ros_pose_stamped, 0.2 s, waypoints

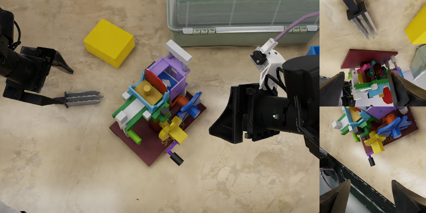R 217 -122 218, 39 64 -67, 32 -77 -55, 69. L 346 242 128, 12 -31 -94, 94 -26 20, 74. Camera 1 1 849, 38 1 -93, 0 -100 -1
right_pose: {position: {x: 0.2170, y: -0.1220, z: 0.2178}, orientation: {x: -0.908, y: -0.089, z: -0.245, w: 0.327}}
right_gripper: {position: 0.0695}
left_pose: {position: {x: 0.3461, y: 0.2422, z: 0.1276}, orientation: {x: 0.792, y: 0.587, z: -0.046, w: 0.163}}
left_gripper: {position: 0.0744}

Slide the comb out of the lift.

right_pose: {position: {x: 0.2143, y: -0.1212, z: 0.2167}, orientation: {x: -0.909, y: -0.089, z: -0.238, w: 0.329}}
right_gripper: {position: 0.0704}
left_pose: {position: {x: 0.3223, y: 0.2047, z: 0.1917}, orientation: {x: 0.846, y: 0.468, z: -0.033, w: 0.252}}
left_gripper: {position: 0.0799}
